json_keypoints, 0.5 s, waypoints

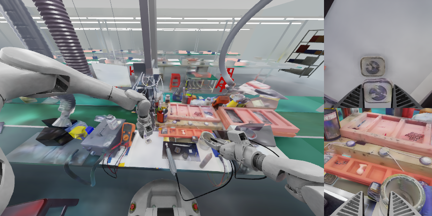R 378 -274 159, 75 23 -62, 29 -96 0, 37. L 483 146 57, 11 6 -99, -49 87 0, 42. Base. Camera 51 25 655, 80 -1 -60, 0 -100 1
{"right": {"points": [287.8, -301.9, 232.6, 369.9, -247.1, 158.7, 386.5, -301.8, 158.6]}, "left": {"points": [469.7, 138.5, 176.5, 467.9, 173.4, 57.6, 498.2, 119.2, 57.4]}, "base": [0.0, 0.0, 0.000]}

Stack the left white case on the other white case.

{"right": {"points": [287.9, -301.9, 232.8, 369.8, -246.6, 158.8, 386.6, -302.2, 158.6]}, "left": {"points": [474.4, 133.7, 177.7, 476.0, 164.2, 58.9, 500.4, 118.9, 58.7]}, "base": [-0.1, 0.0, 0.000]}
